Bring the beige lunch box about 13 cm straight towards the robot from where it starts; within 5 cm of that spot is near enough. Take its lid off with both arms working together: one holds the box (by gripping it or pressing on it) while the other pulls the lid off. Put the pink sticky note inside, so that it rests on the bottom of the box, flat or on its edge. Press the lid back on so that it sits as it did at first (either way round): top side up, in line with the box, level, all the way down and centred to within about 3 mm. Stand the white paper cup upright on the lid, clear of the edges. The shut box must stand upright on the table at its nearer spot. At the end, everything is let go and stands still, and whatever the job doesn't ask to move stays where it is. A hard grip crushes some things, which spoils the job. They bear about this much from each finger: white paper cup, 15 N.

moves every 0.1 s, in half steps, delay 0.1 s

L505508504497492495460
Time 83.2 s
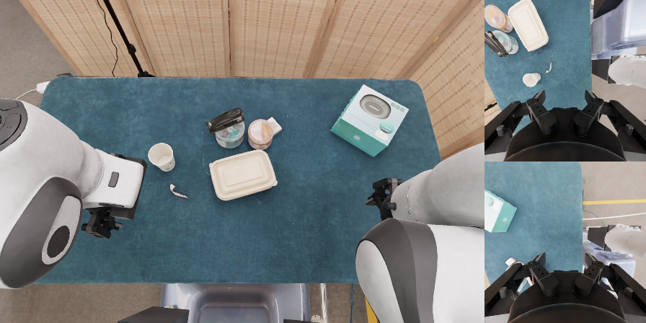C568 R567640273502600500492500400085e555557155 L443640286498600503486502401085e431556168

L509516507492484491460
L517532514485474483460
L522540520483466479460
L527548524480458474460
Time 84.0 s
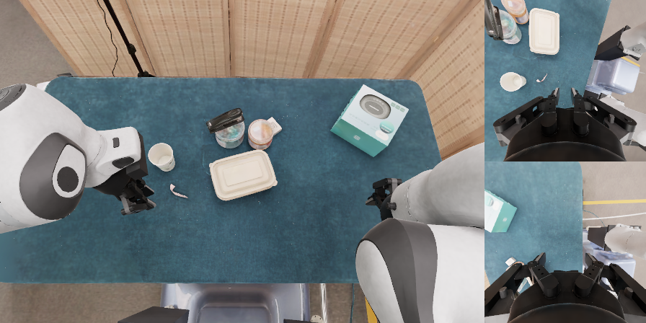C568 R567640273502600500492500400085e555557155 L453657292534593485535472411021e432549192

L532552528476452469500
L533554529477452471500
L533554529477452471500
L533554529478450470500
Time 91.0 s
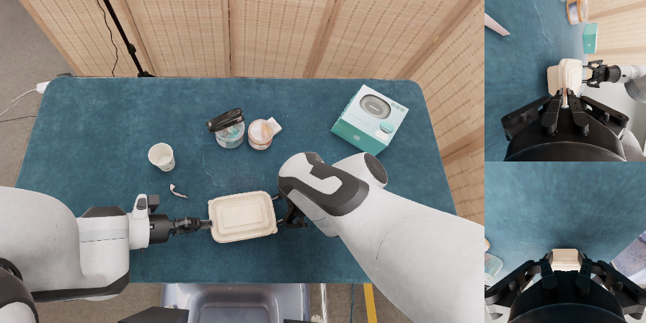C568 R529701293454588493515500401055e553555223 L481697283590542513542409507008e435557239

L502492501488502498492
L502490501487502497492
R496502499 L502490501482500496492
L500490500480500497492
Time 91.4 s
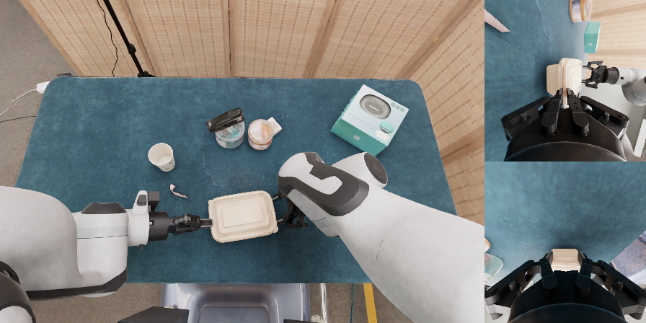C568 R529701293454588493514500401055e553555223 L481695283590542509540410515008e435556238

L499490502481500498492
L498490503483500499492
L494492501487500497492
L492496501491500498492
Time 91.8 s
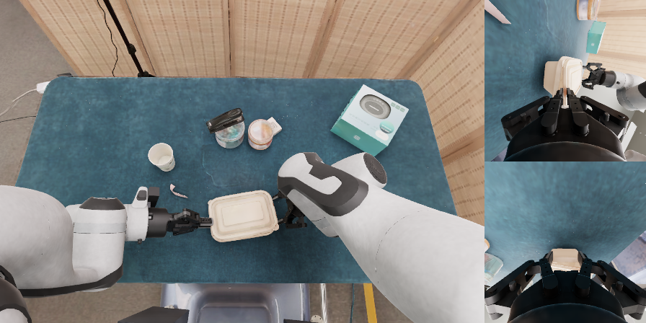C568 R528701293454588493514500401055e553555223 L481693283591541504539412526008e435556237

L490490500
L493484502
R500500500 L494476501508500499492
L495474496518500496492
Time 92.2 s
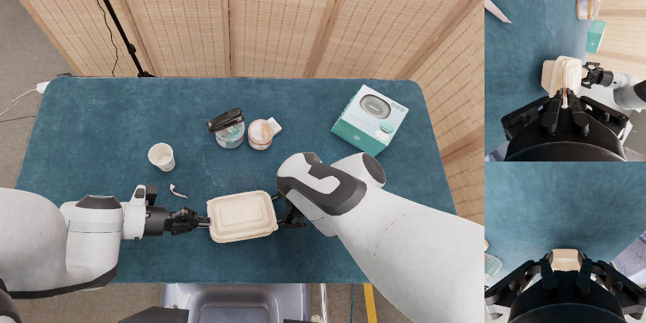C568 R528701293454588493515500401055e553555223 L481690284591541503539411525008e434555234

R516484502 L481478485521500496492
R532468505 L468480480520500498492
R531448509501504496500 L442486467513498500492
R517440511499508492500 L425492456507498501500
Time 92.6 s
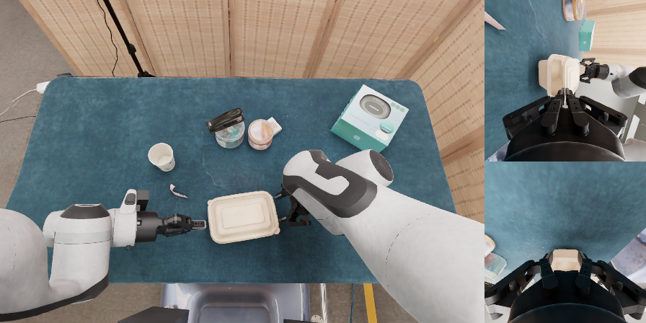C568 R533696295454589494513500401055e554554219 L475686279592539508537408513001e431552228

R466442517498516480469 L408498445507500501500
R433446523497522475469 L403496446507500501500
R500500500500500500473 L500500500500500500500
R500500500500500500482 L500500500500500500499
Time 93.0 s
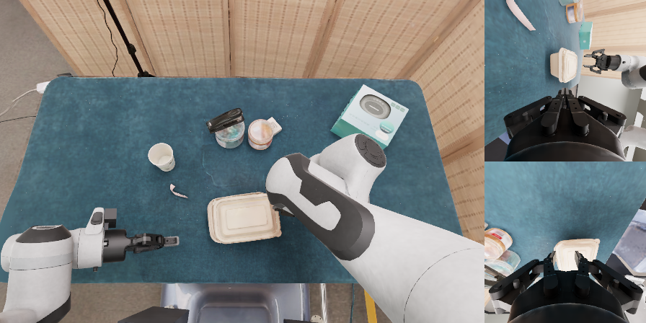C568 R523686298464593497505499400032e555551212 L459685271592538511537408510001e426551223

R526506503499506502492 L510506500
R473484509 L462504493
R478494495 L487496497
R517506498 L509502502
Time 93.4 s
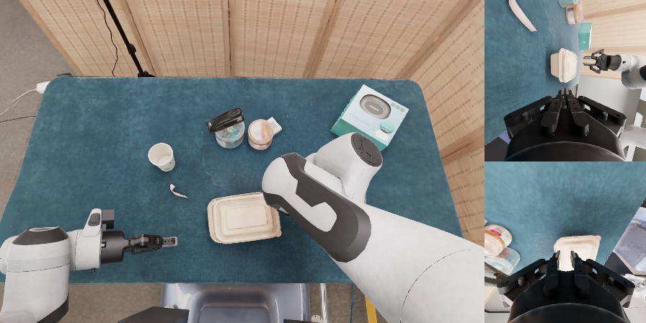C568 R526687298463593498502498400024e555551212 L461685270592538509538408509001e426551223

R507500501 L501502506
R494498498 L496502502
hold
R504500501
